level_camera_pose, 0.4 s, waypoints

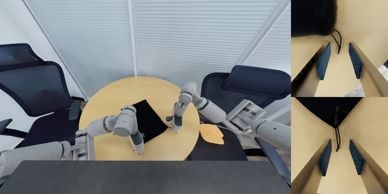R 194 620 335, 2 100 10, 23 -10 97, 29. L -57 619 194, 3 99 -12, 47 -12 -88, 30. Base. Camera 653, 0 70 72, 100 0 0
R548655334502600510523490597029 L486655298503599488547488412030 B500500500

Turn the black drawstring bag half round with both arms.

R547660333501600509524491597029 L486659299502599488547488412028
